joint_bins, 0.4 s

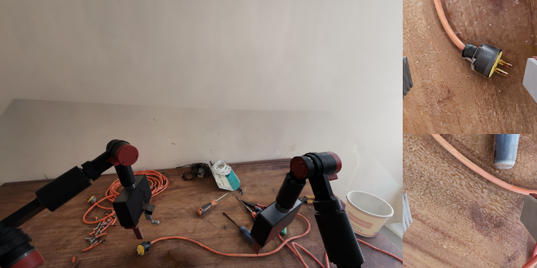R joints 154 -96 -99 -76 13 129 -18, 504 -185 116, 15 11 -98, 60 -80 0, 70. L joints -151 -89 139 -65 -52 102 50, 575 199 101, -2 -16 -99, -99 12 0, 70. Torso joints 515. Base. Camera 93 1 632, 93 1 -38, 1 -100 0

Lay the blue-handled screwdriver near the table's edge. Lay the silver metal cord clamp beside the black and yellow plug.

128 128 128 128 128 128 128 255 128 128 128 128 128 128 128 255 128 144 127 128
